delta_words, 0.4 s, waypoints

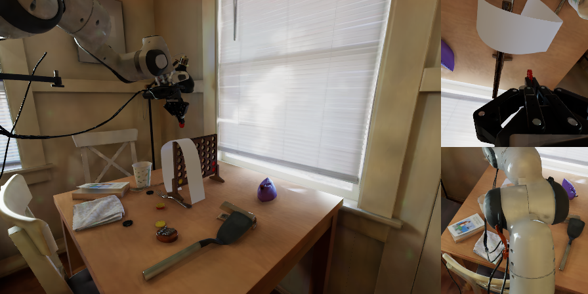R -175 110 975, 22 93 31, -86 4 50, 6. Camera 429, 0 23 97, 100 0 0

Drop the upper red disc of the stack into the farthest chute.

R right 108 down 9 away 43 tipaway 17 cw 9 tipright 10 close 6
